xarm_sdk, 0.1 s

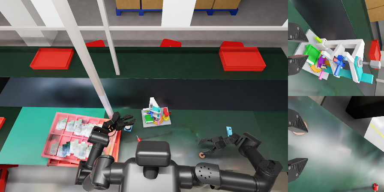R 233 -391 78, -9 58 -81, 91 39 17, 58. L 422 138 172, 54 -65 -54, -77 -64 0, 28. Camera -89 12 1319, 53 3 -85, 3 -100 -2
right.set_servo_cartesian([233.3, -391.3, 77.8, 167.9, -34.0, 120.0])
right.set_gripper_position(457)
left.set_servo_cartesian([421.8, 138.4, 172.4, 179.7, -57.5, -50.0])
left.set_gripper_position(223)

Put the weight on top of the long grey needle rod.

right.set_servo_cartesian([225.1, -408.6, 68.5, 171.4, -35.6, 116.9])
right.set_gripper_position(467)
left.set_servo_cartesian([421.8, 138.4, 172.2, 179.7, -57.5, -49.9])
left.set_gripper_position(226)
